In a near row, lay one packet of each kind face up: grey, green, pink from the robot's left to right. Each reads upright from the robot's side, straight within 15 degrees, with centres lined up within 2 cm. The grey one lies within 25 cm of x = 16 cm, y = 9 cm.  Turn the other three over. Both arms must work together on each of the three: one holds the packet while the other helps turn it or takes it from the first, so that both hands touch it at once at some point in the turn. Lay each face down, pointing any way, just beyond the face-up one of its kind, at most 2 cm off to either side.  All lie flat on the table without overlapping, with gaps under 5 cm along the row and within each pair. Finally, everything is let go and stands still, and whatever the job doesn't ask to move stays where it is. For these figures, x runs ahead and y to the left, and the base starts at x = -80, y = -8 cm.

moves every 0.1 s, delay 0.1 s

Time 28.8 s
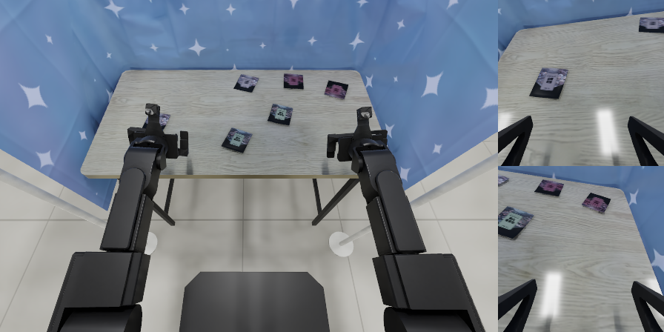C560 R574626351508553584599486499099e581604234 L443625353494553585599512500099e435604235

B521504500
B521504500
B521504500
B521504500
B521504500
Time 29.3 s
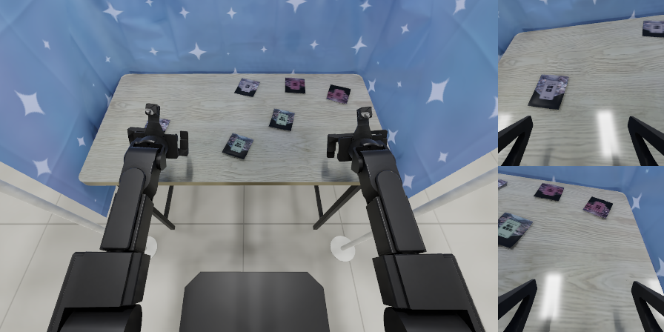C560 R567630352506553584599486502099e577608234 L435628350492553585599512502099e430608232

B521504500
B521504500
B521504500
B520504500
B520504500
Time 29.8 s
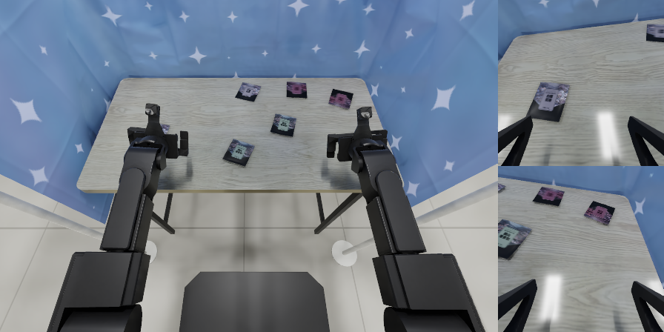C560 R571625350507553584599486500099e579603233 L439623351493553585599512501099e432603233

B520504500
B521504500
B521504500
B521504500
B521504500
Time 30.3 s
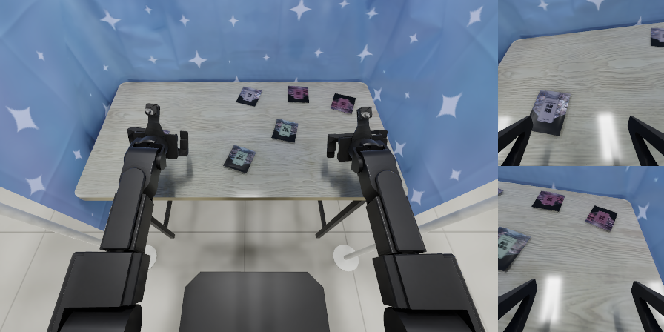C560 R571628352508553584599486500099e579606234 L440626353493553585599512500099e432606235

B521504500
B521504500
B521504500
B521504500
B520504500
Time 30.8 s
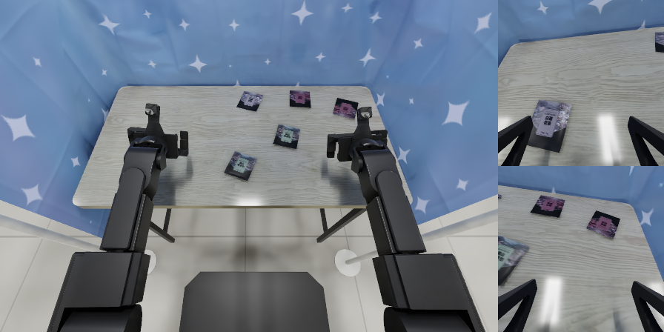C560 R572627351508553584599486500099e580605233 L440625352493553585599512500099e433605234

B520504500
B520504500
B521504500
B521504500
B521504500
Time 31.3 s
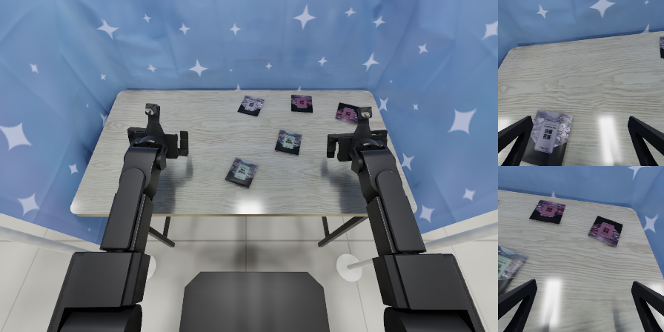C560 R573629350508553584599486500099e580607233 L441627351493553585599512500099e433607234

B521504500
B521504500
B521504500
B521504500
B521504500
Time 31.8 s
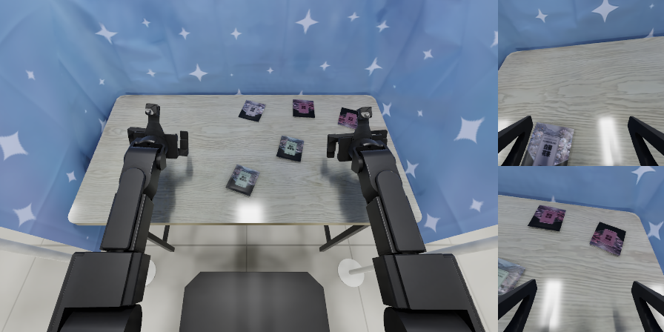C560 R572630351507553584599486500099e580608234 L440628352493553585599512500099e433608234

B520504500
B520504500
B520504500
B521504500
B521504500
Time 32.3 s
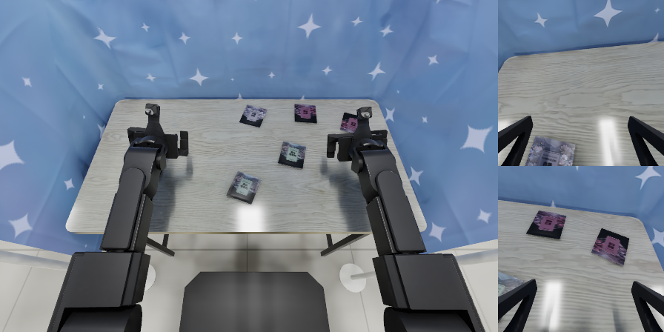C560 R570628351509553584599486499099e577606233 L439627354494553585599512499099e430606236

B521504500
B521504500
B521504500
B521504500
B521504500
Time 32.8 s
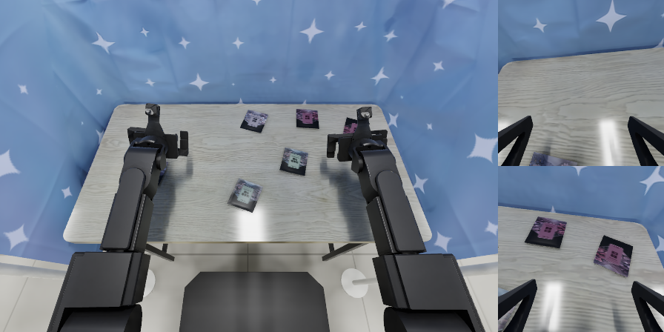C560 R571629350508553584599486500099e579607233 L439628351493553585599512500099e432607233

B521504500
B521504500
B520504500
B520504500
B520504500
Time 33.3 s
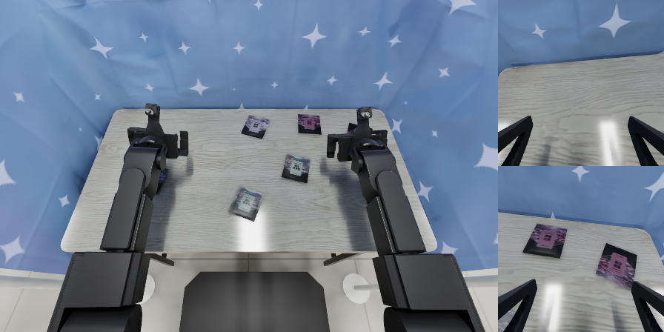C560 R573629350507553584599486501099e582607233 L442627351493553585599512501099e435607233

B521504500
B521504500
B516503500
B511502500
B506501500
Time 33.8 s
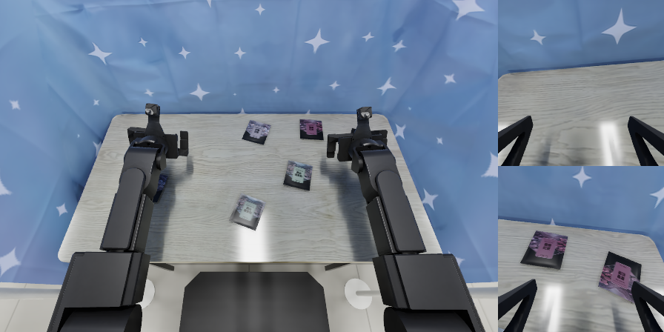C560 R572629349507553584599486500099e580607232 L441627350493553585599512501099e434607232

hold
hold
hold
R494499495498497500500 L497501494496501499500
R487500491496494501500 L494504489493501498500
R472499481493488501500 L485508474485502497500
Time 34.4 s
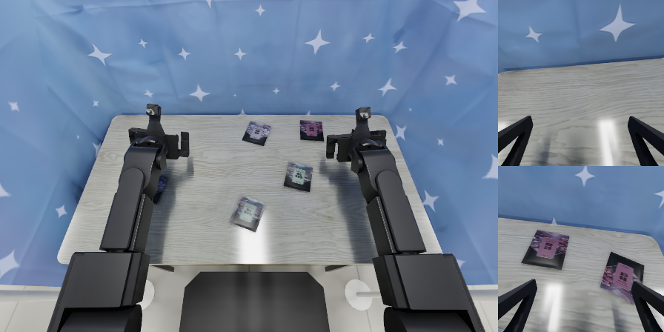C560 R570630350505556583599487503099e580607232 L443629350497557582599510497099e431607233

R459502470490482501500 L473513461477503497500
R453503463489478500500 L464512456476504499500
R452501462488477498500 L466512456475505499500
R450499463489476498500 L473509465480505500500
R447500463490475498500 L477506474486503501500
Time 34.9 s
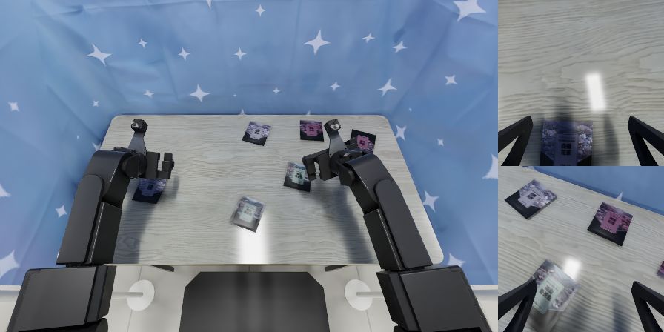C560 R548633335479572566592492538099e583607229 L433637331507585552599500486099e422604228

R448503461490475496500 L486503486492501501500
R448504461490475496500 L491501494
R447502462492475495500 L495500498
R446502464493475495500 L495500498
R444498468494475495500 L495500498
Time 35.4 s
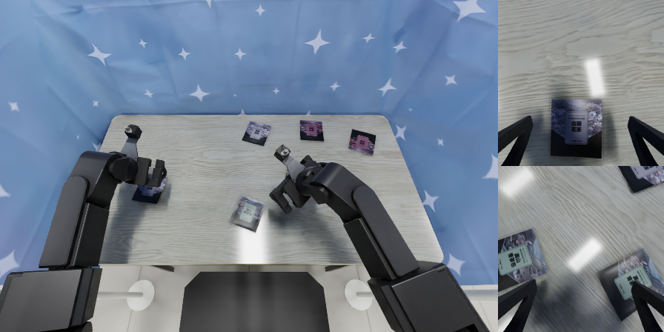C560 R522638313462585536566498575099e583606232 L430638326508590543599500484099e417602227

R442498471495476496500 L495500498
R453503477497481497500 L496500499
R467509482497487497500 L498500499e493496500
R485517491498494498500 Le493495500
R494521499
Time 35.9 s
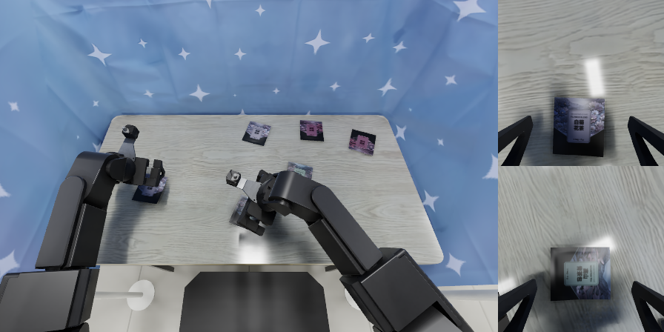C560 R499642300459590516538500593099e576607239 L427638325507590543599500485099e416601227

R500518500 L504501500
R501514499 L504501500
R501506500e504497505 L503500500
R501502500 L502499500
R501499502
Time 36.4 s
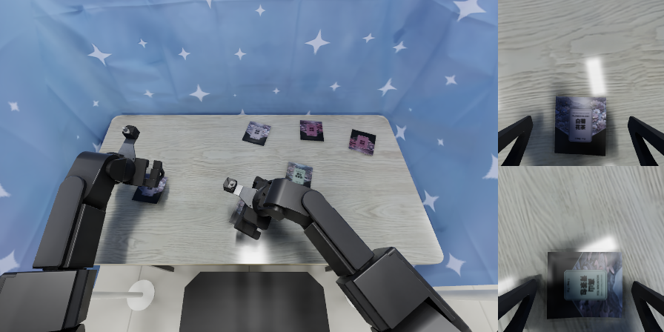C560 R498648300459590515537501593099e575607239 L428639325507590542599500484099e415601227

R504499503
R504499503
R504499502
R503499502
R502499501
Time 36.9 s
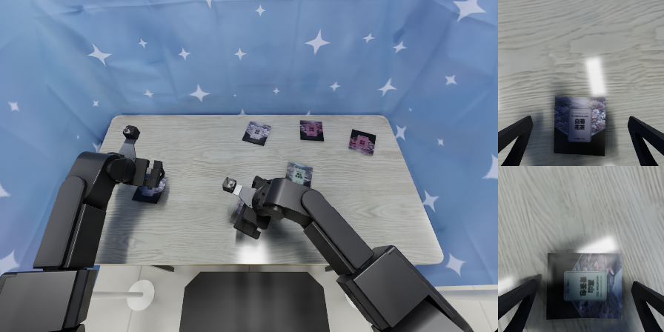C560 R498648300460590516537501593099e575607240 L428639325507590542599500484099e415601227

hold
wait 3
R500502499500498500500
R500504499
R502508499
R501509499
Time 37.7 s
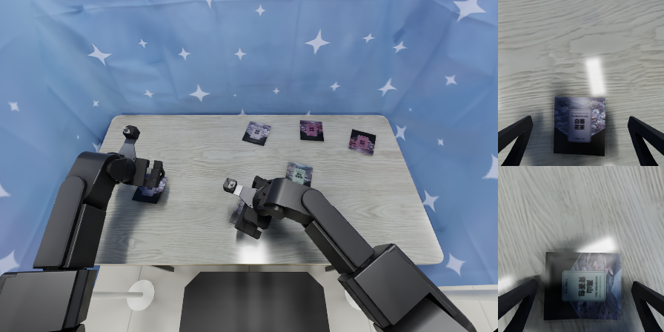C560 R499649300459590515536501593099e576607241 L429639325507590542599500484099e415601227

R501508498
R501506499
R501505499
R501505499
R501505499500499499478 Le494496501
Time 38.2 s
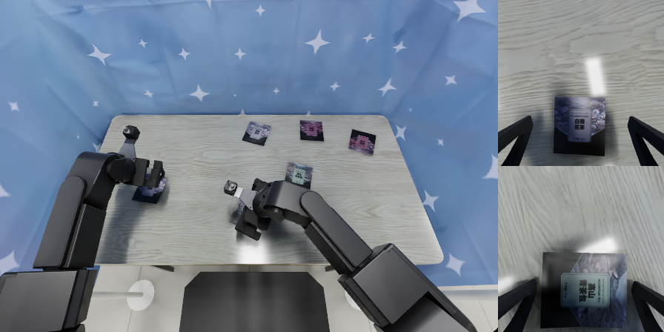C560 R498651300459590515536501593099e576607241 L429639325507590542599500484099e415601227

R501504500500499499478 Le494496501
R501503500500500499490 L498499499
R502504499500500499492 L499499500
R502504498500500498493
R502504498500500498493
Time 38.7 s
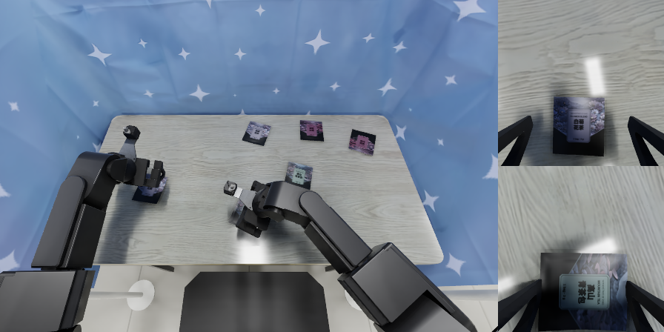C560 R498652300458590515535501594085e576607241 L429639325507590542599499484099e414600227

R502504498
R502504498
R502496498
R502489497
R502476499500498500490
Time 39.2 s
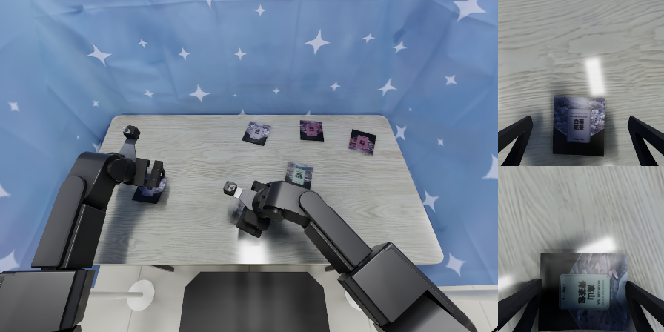C560 R499652300460591515535500594085e577606242 L429639325507590542599499484099e414600227

R501464501500496502490
R509470509502489502490
R516480516504482502490 L500500500
R524493517503481500504 L500509499
R523502512501482499500 L499518499
